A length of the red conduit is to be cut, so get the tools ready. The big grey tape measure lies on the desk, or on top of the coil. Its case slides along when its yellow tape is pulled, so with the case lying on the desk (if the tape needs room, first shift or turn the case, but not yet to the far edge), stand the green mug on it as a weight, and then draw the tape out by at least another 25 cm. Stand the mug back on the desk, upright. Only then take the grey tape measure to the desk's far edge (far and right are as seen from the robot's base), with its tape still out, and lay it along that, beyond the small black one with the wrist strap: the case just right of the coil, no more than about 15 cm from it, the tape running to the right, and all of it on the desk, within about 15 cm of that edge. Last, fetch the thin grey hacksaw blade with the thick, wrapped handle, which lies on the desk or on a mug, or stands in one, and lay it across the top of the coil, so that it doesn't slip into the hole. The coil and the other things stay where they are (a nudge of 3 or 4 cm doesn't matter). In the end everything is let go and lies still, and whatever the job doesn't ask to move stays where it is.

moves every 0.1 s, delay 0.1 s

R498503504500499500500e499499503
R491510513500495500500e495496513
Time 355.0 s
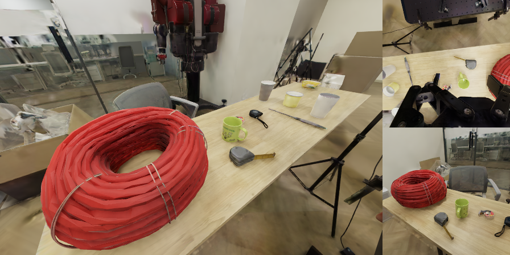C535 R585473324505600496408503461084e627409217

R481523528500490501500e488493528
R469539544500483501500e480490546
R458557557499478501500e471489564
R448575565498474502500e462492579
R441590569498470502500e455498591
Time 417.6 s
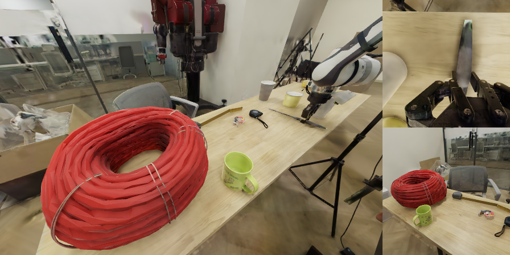C535 R654601399500600500414500448028e640460309

R500501498499500500472
R500501498499500500472
R500501497
R499501497
R499501497
R499501498
R499495498
R499489498
R499479498
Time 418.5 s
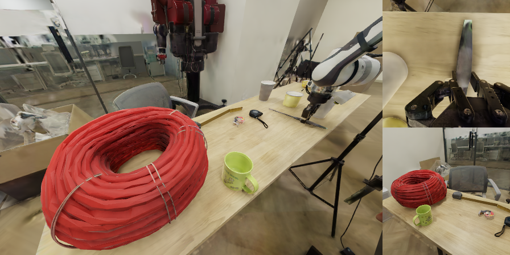C535 R655601398500600500415500448028e640460309

R499469499
R499463500
R498461500
R497468498
R495477496
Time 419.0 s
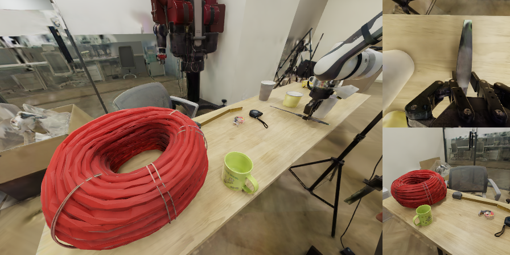C535 R656595399501600499415500448028e640457308

R495484494
R495488494
R495489495
R496489497
R497491499
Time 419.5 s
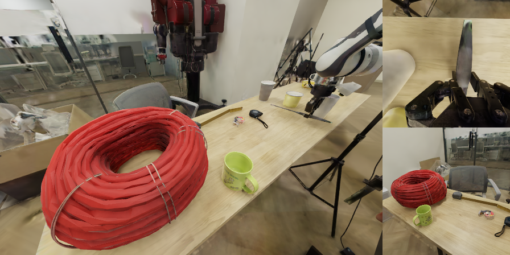C535 R655591398501600498415500448028e639454307

R499494500
hold
hold
R500503502
R499503503
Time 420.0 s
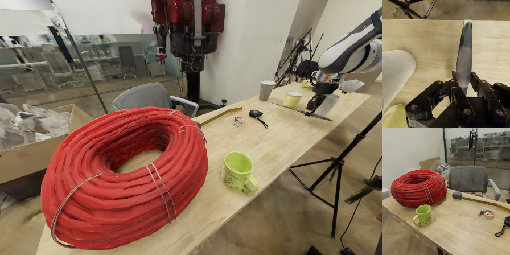C535 R655589397501600499415500448028e640452305

R499503503
R499502503
R500502502
R500502502
R500503502
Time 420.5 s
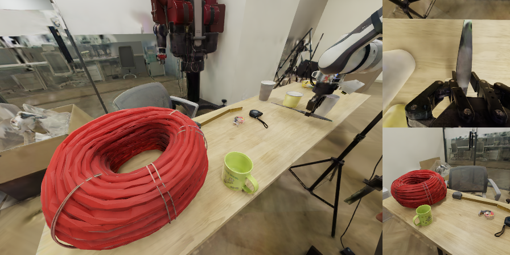C535 R654589398500600500414500448028e639452306

R500503502
R494500504e497501502
R475494509500498500490e488498503
R445484516501496500490e474492504
R409473521501494499490e457485504
R375460520501492499490e441477501
R402465512500494498490e451479498
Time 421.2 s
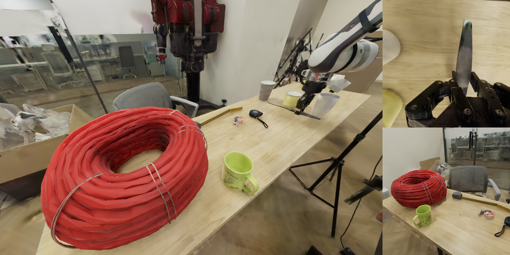C535 R638587402499600501417500444028e633451306

R386458501499494498490e444473492
R370452487499493498490e439469484
R404461483498495497490e454473484
R379454470498493497490e445468476
R360448453498492498490e440465467
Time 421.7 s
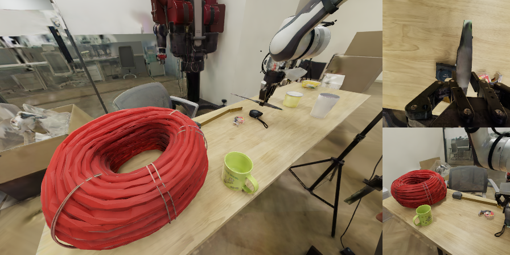C535 R584572404497600504424501435028e610443303

R396458459498494498490e455471472
R378452441499493498490e450468462
R371448424499492497490e451466454
R409459437499495497490e465473462
R400455421500494497490e464471455
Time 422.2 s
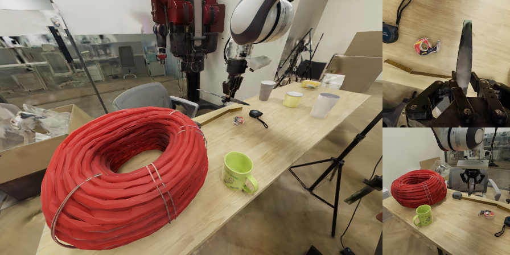C535 R531557383495600504433500426028e592435293

R402453408500493498490e469470450
R434464429499495498490e479476460
R432462417499495498490e481476456
R440463414499495498490e485477456
R444464412500495498490e488478456
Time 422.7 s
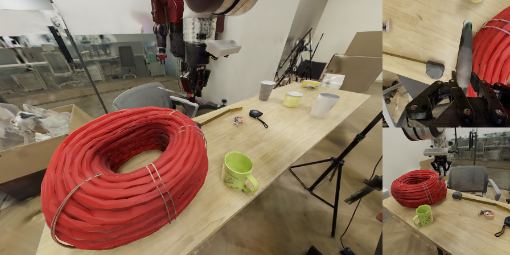C535 R495544353493600504440499420028e581428279

R455468419500496497490e491480460
R475475441500498497490e497484469
R496484469500500497490e501488481
R511491491500501497490
R517496501500502497490
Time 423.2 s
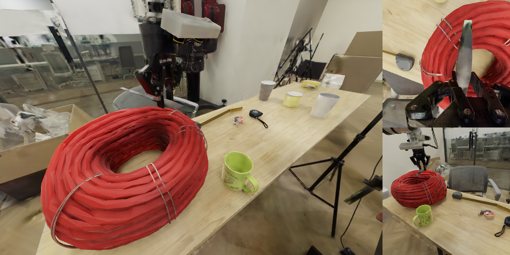C535 R479536331492600504445499417028e577424269

R516497502499502497490
R512496499499501497490
R510495497
R508495497
R506495497
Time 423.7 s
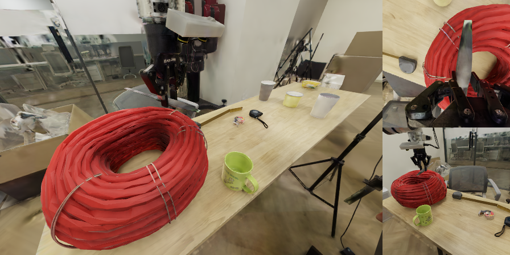C535 R482536332494600503444499417028e578424268

R504497498
R502499499
hold
hold
R499502500
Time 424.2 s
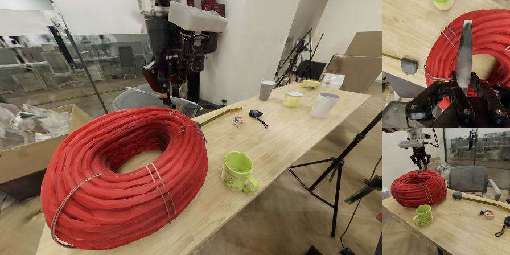C535 R484535331495600503444500417028e578423268

R498501501
R498501501
R498501501
R498501501
R498501501
R498501501
R498513501
R498523501
R498527501
R497529502
R497526503
R497522503
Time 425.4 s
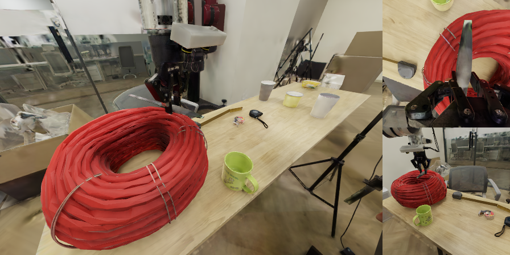C535 R484543331496600502444499417028e576425269

R497517503
R497514503
R497512503
R497512503
R498512503
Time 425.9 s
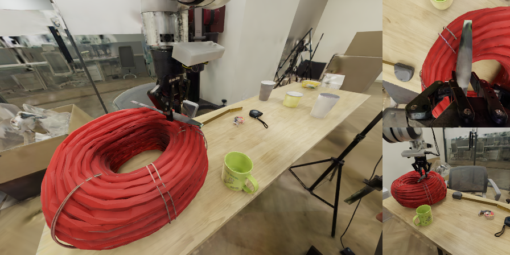C535 R484547331496600501444499417028e575427271

R498511503
R498508503
R498505503
R498503503
R498503503
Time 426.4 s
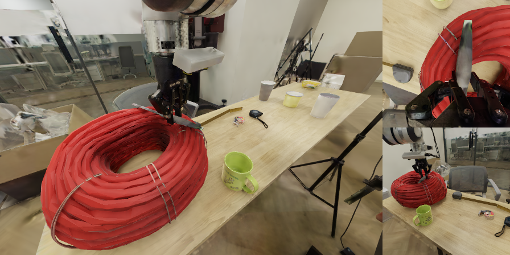C535 R484549331496600501443499418028e574428271

R498503503
R499503502
R500502502502500500520
R501501501501500500520
R501500501501500500520
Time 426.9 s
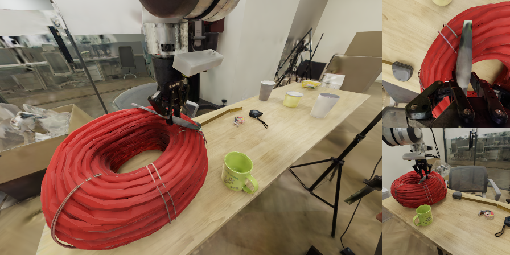C535 R483550331495600503444499417028e574428271

R501499500500500500519
R501499500500501500511
hold
hold
hold
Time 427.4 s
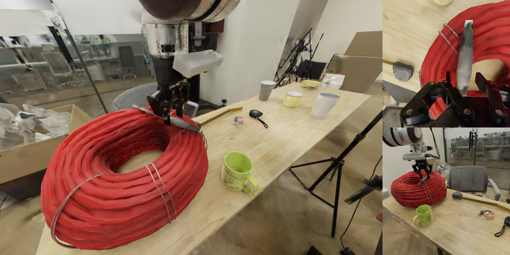C535 R483550331495600503443500418048e574428271

R501491500
R501483500
R501471500
R501461499
R503450498
R503443497
